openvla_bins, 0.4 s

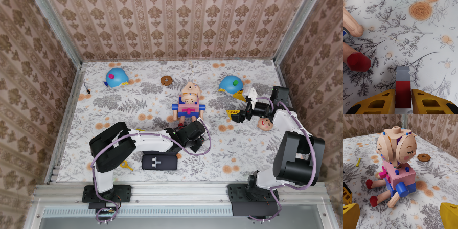R 257 -44 906, -86 -22 46, 43 -80 42, 81. L 123 106 982, 50 0 87, 68 63 -39, 14. Camera 958, -3 -49 -87

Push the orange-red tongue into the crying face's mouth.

128 128 128 128 128 128 220 104 97 122 126 100 79 0
